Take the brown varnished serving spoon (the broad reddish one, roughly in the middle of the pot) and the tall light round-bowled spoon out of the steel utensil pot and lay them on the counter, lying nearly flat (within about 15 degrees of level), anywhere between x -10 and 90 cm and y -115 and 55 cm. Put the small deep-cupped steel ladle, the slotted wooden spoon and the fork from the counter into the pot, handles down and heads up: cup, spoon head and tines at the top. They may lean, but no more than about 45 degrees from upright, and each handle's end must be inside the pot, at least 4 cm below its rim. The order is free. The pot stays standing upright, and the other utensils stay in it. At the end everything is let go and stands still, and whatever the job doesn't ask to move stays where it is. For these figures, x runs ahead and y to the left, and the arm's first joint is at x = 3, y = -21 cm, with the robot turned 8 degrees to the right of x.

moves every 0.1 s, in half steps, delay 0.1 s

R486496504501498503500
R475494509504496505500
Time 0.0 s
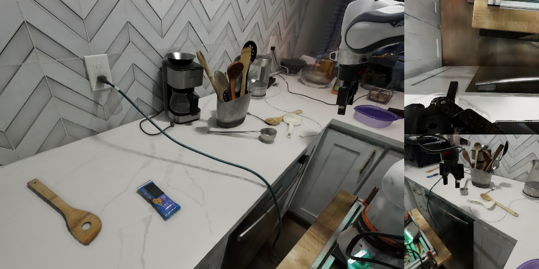C533 R635577414525597492431512429083e652499304

R436484522507492513487
R402476534510488519487
R364464547515484526477
R340458557518480530487
R327454564519478533477
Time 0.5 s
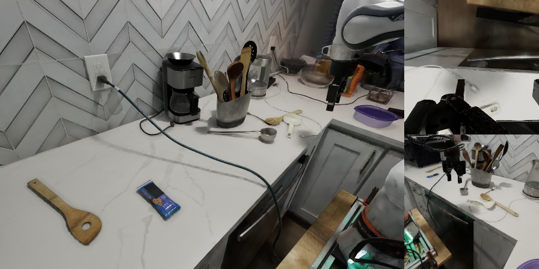C533 R621574418516599499435510425065e653498306

R322452566519478533487
R321452568516478534486
R323452569515478535493
R322452570513476534500
R324452571513476534500
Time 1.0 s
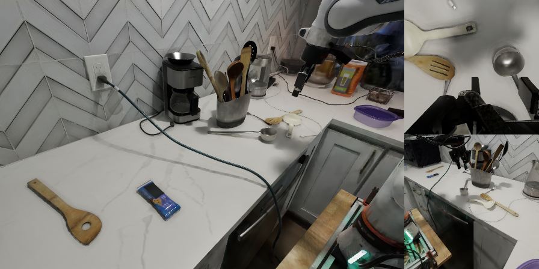C533 R589566429493599513443507418043e652496314

R323454573512474536500
R323454573512474536500
R322454575510474537500
R323452576510474537500
R323452577510474537500
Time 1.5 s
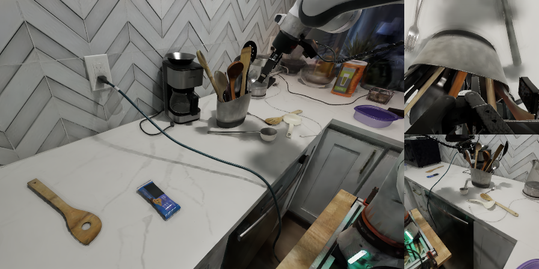C533 R556558440468593518455502411043e644493327

R322452579510474537500
R335456575509478534500
R349458571509480530500
R385466559508484523500
R414472547508488518500
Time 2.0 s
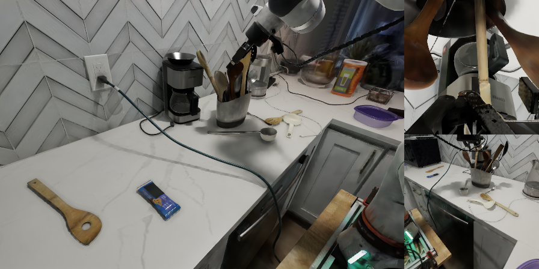C533 R527551450446583516468498405043e631492340

R448478533508492511500
R470482522505494507500
R485484515504496505500
R490486510503496504500
R492488507
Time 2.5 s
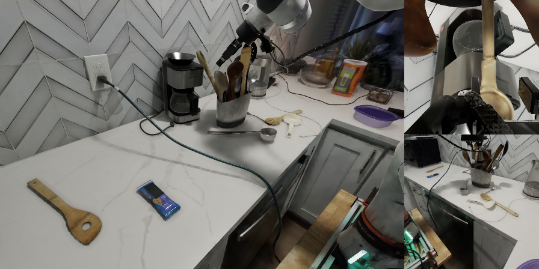C533 R519550454442580516471499404043e625493344

R492490507
R493492505
R495496504
hold
hold
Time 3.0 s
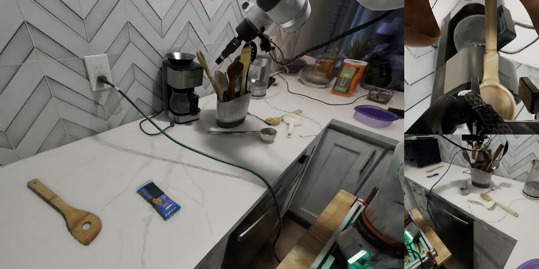C533 R518548455441579517472499404043e624493345

hold
R502500496
R502500496
hold
hold
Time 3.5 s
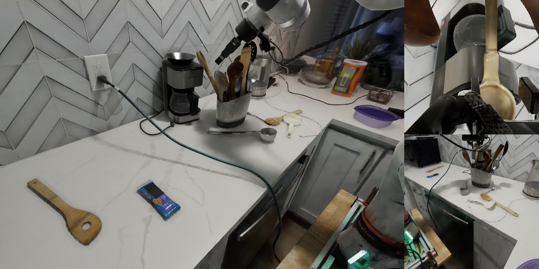C533 R518548455441579516473499404043e623493345

R496508500
R487518502
R470540509
R454560514
R448568520
R446568525
R456550522
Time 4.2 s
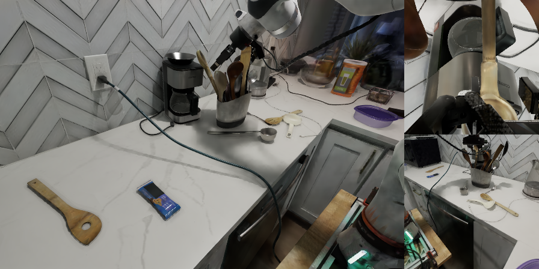C533 R513556455441579514473497404043e619494347

R469532520
R481512515
R489500512
R494496508
R494496506
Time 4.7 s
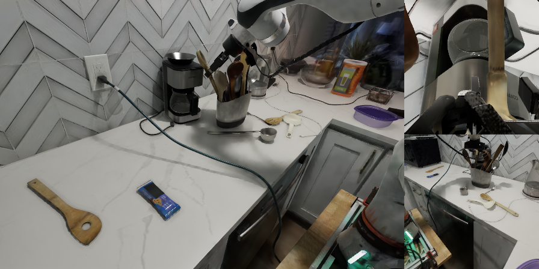C533 R508562457442580514473497404043e614496350

R494498506504502502460
R496498507504502502460
R497500505504502502461
R498502504502502501470
R501504503502500501477
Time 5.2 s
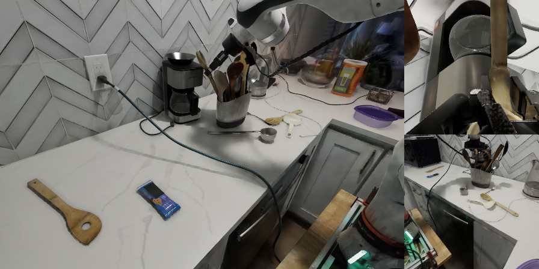C533 R508561458441579515473498404022e614496350

R502504501502500501477
R502504501500500500477
R503504499
R503504499
R503504499
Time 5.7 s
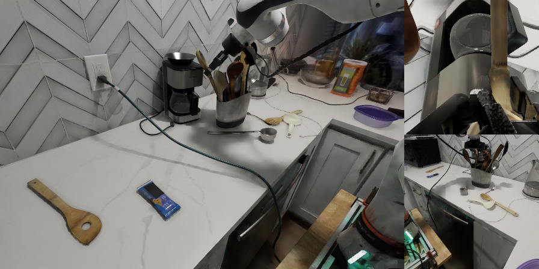C533 R507561458440579516473499404022e614496350

R503504499
R503504499
R503504499
R503504499
R503504499
R503504499
R503504499
R503504499
R503504499
R503504499
R503498499
R502492501
R500474500501500503490
R497456501
R495422502503500506490
R495388502503500511490
R496352500504500514490
R498332492502500517490
R500324487500500516490
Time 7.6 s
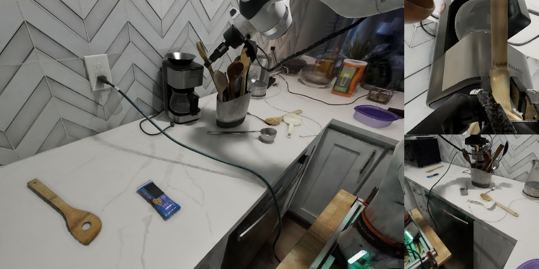C533 R507551460437575519473501404022e616496349

R501322480499500515490
R510350464496498507490
R518376449495496497490
R534428419493492478490
R549466392490490463490
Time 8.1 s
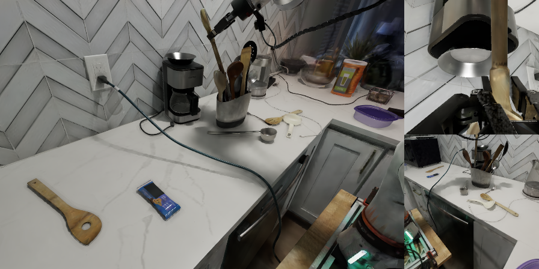C533 R508526456432571517476501403022e621494346

R563502366488488450490
R575522352488486442490
R580542350489486440490
R584558352490488438490
R579580365493492442490
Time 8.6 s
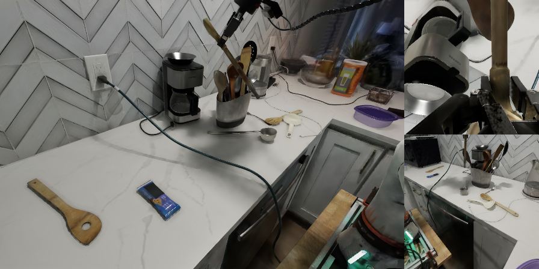C533 R518531432457590505490500401022e626493341

R575596377495494445490
R566614393500496450490
R563626404500498453490
R561634415503500456490
R559638423505500457490
